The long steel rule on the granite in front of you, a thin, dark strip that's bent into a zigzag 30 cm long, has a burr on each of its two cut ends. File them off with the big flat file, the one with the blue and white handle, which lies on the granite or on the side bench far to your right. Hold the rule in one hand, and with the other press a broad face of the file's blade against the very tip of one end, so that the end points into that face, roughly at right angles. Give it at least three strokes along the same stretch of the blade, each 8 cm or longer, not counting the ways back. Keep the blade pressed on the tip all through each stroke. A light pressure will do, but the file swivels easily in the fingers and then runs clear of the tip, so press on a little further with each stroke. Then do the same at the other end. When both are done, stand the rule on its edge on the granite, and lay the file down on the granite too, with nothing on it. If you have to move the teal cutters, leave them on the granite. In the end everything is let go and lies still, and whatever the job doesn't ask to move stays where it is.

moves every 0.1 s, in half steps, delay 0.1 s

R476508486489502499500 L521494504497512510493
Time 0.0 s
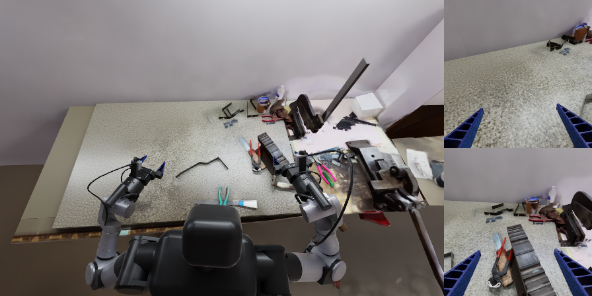C561 R575702352480529594598502520104e604723245 L419732360533526591594498466103e384738239

R452518471478502500500 L539490506495526520493
R437518466475500496491 L546484510495530524488
R438520467475500496491 L544488511493530523492
R438520467475500496491 L544486511493530523488
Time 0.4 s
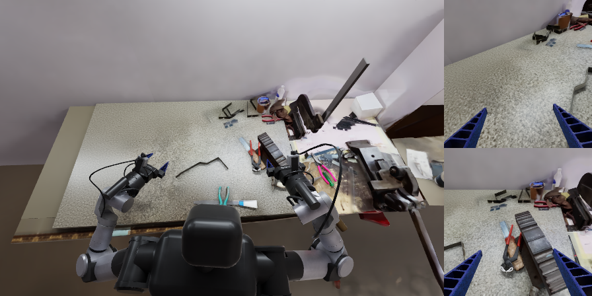C561 R566706346482544588598505517098e607714249 L427730361544535583586509450092e377730247

R441520466474502498495 L541486512493528523492
R441518466475502496493 L544486511493530523489
R441518466477500497495 L544486511493530523492
R441520466477500497493 L543486513496528522488
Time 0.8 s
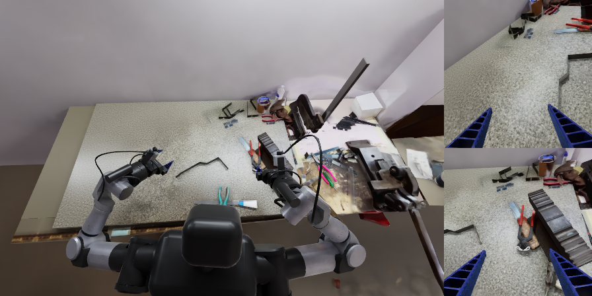C561 R553710339484560579599508514088e610697257 L436728362554548569571519432078e372718261

R444522465474502498495 L544484511496530522492
R444520465474502498493 L545486509493530523489
R445518468475502496495 L543484513493528523492
R440516468475502496493 L546484512493530523489
